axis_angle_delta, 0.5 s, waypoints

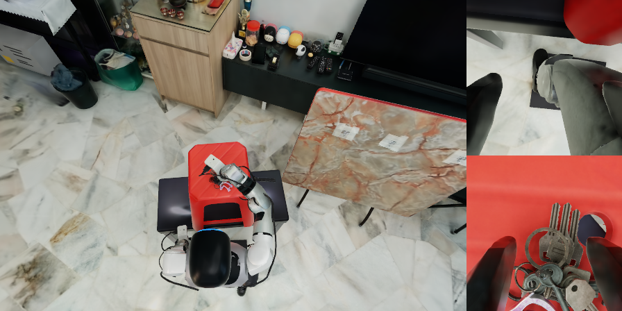R 360 16 514, 29 39 -88, 80 -60 0, 49. L 173 183 104, 43 -4 -90, 12 -99 10, 76. Camera -90 -41 1529, 48 -2 -88, -1 -100 1

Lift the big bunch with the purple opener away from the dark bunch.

right position: -0.2 0.3 -1.0; rotation: 0.42 0.45 0.79 0.8; gripper: 4.2
